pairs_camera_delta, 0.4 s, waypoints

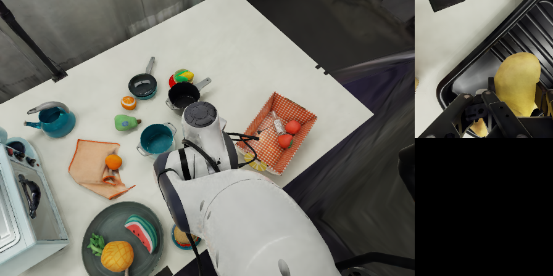R -14 81 816, 0 38 92, -96 25 -10, 45. Camera 858, 1 -38 -92

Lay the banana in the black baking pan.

position x=-3 y=+9 z=+21 rotation rx=+0.0 ry=-0.7 rz=+0.1 grip=-39
